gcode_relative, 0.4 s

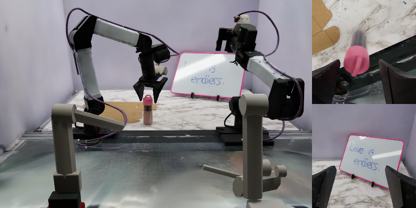R 221 -284 357, 95 5 32, 7 -100 -4, 87. L 128 73 123, 26 -14 -95, -48 -88 0, 69. Camera -1078 50 461, 96 -1 -29, -1 -100 0

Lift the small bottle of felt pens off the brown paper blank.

T2 G91 G1 X0.1 Y0.0 Z0.7 A0.0 B0.0 C0.0 S67.6
